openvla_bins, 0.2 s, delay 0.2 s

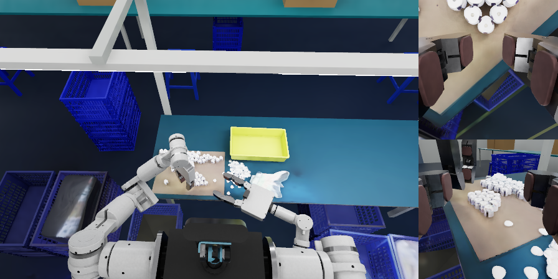R 59 245 1301, -86 -35 37, 50 -71 50, 101. L -134 254 1364, 0 56 83, 66 62 -43, 49. Camera 1332, -1 -55 -83

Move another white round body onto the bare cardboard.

128 128 128 128 128 128 255 128 133 137 128 128 128 121
